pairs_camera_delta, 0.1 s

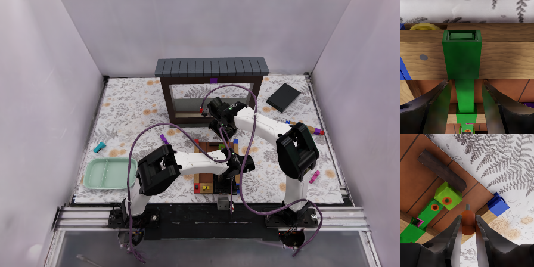R 108 23 1001, -11 25 96, 72 -65 25, 15. L 95 194 964, 1 56 83, -100 0 1, 35. Camera 949, -2 -51 -86

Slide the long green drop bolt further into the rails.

R: position x=+0 y=+0 z=+0 grip=-15 | L: position x=+3 y=-7 z=-4 rotation rx=+3.0 ry=+1.3 rz=-0.9 grip=+1
